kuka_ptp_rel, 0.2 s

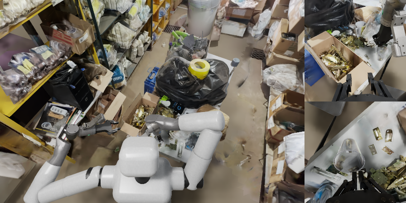R joints 138 17 -127 -121 57 44 52, 284 -85 108, 9 -15 -98, 86 50 0, 4. L joints 57 69 -71 -132 -71 34 -52, 303 176 245, 36 -84 -40, -92 -39 0, 35. Camera -138 -31 1199, 55 0 -84, 2 -100 2

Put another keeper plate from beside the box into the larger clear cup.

R: PTP_REL {A1 -1.14, A2 0.68, A3 -0.46, A4 1.52, A5 -0.53, A6 -3.40, A7 0.28}
R: GRIP(4.4)
L: GRIP(36.0)
